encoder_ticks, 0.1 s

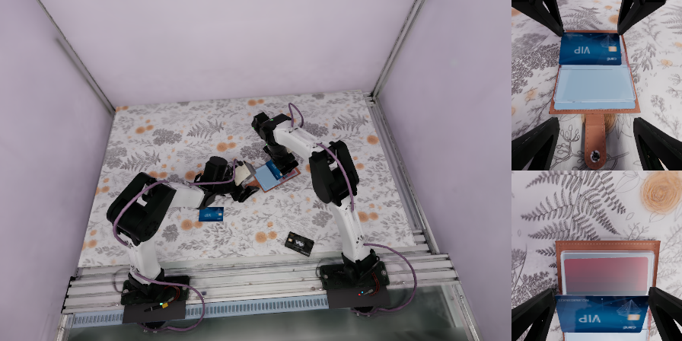R joints 29 131 107 -67 14 91, 404 -129 39, 11 -22 -97, -89 -46 0, 84. L joints -34 111 47 26 25 18, 338 -8 32, 35 -75 -56, -90 -43 2, 70. Camera -119 -12 912, 50 -1 -87, -7 -100 -2
2382,3535,3270,1287,2207,3085,84,1661,3314,2587,2340,2335,2254,70

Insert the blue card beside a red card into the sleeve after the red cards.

2382,3537,3249,1298,2207,3086,70,1661,3314,2587,2340,2335,2254,70
